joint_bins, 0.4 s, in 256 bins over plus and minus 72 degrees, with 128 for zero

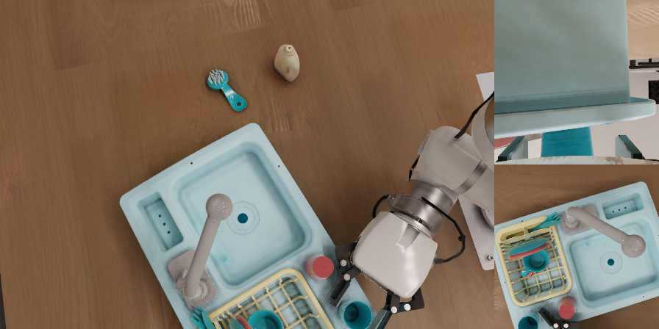R joints -14 16 -5 12 116 93 -3, 356 125 130, 70 71 0, -71 70 0, 59. Camera 504 35 832, -4 -23 -97, -99 17 0

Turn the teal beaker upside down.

128 128 128 128 128 128 128 58
